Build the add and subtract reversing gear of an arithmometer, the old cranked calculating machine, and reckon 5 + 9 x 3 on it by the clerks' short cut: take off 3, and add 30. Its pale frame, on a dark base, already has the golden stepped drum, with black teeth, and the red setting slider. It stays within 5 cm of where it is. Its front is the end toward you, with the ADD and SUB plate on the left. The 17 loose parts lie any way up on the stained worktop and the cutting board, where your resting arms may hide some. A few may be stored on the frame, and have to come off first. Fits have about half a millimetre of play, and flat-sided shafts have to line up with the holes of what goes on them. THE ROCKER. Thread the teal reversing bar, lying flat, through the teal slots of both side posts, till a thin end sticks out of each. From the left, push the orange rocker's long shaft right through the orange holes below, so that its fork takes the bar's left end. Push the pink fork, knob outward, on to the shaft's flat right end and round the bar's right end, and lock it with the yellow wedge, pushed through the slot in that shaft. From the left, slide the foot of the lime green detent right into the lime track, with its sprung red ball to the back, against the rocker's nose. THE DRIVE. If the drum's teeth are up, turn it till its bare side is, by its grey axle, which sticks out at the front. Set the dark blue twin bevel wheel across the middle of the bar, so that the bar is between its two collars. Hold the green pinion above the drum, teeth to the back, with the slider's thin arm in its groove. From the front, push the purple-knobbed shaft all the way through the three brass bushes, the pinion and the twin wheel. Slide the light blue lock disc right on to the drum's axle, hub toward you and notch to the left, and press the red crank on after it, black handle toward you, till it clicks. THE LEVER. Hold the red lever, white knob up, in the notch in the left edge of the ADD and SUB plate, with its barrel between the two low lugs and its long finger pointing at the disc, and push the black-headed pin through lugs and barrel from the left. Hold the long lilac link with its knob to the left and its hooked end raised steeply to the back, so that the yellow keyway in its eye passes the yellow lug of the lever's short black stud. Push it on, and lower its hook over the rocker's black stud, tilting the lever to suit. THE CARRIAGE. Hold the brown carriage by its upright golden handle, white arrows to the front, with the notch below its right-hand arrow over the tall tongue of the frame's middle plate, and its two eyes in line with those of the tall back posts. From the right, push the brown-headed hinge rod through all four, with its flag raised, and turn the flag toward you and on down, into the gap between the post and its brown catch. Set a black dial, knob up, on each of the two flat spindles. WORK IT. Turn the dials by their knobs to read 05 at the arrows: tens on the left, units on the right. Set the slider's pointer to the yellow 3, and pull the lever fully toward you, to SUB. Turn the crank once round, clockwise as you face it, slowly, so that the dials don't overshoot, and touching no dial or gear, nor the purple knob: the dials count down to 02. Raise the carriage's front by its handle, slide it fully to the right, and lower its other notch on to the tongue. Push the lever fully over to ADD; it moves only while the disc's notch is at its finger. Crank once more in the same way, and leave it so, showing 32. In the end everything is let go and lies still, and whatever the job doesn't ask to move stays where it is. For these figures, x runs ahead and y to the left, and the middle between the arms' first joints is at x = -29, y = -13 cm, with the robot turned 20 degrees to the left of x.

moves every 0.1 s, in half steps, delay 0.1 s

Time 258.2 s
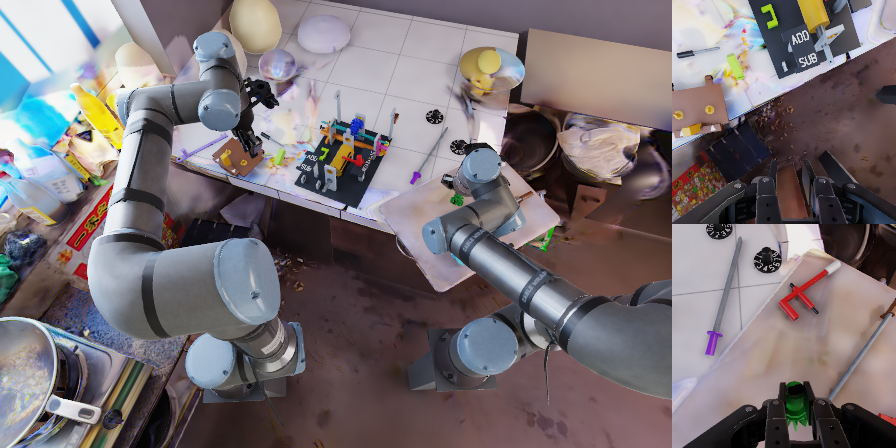C562 R590731398517591537590500457020 L439696410500600498567498426028

L661548626497486500500
L716570646499484501500
L683562617499486501500
L725582617499484501500
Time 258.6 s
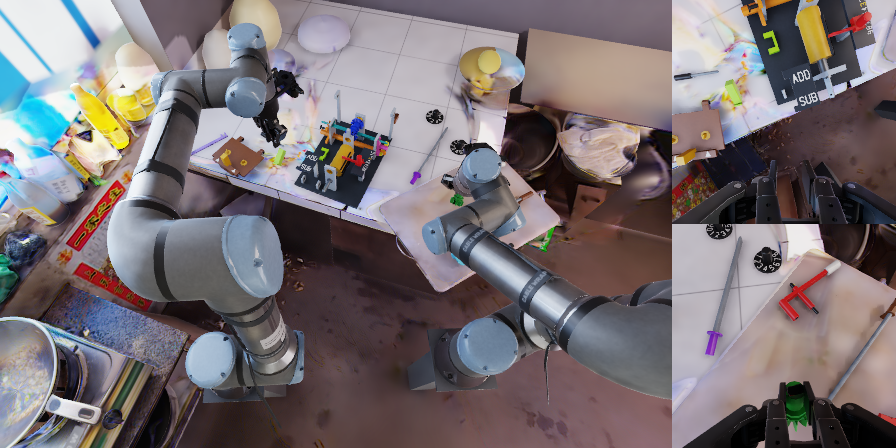C562 R590731398517591537590500457020 L456701424501600497570498429028

L767606609499482501500
L722588584500486500500
L769614573500484500500
L701588547500488500500
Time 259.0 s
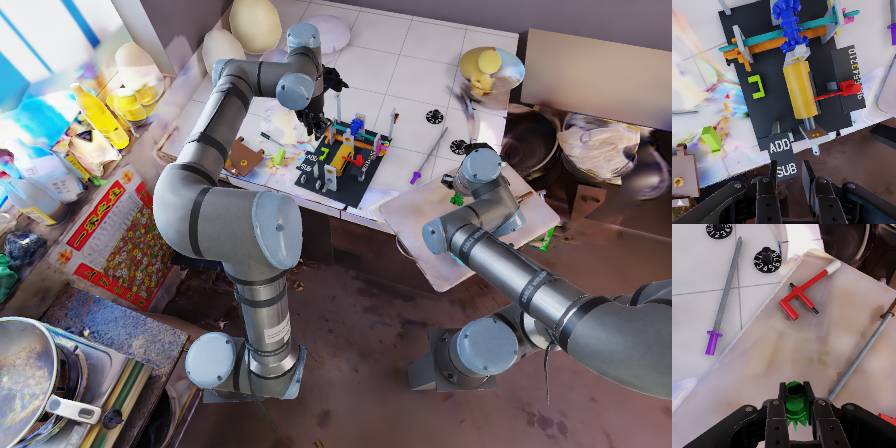C562 R590731398517591537590500457020 L484711437500600497575498434028

L749614536499486501500
L690590521499490501500
L739618508499486501500
L681592500499490501500
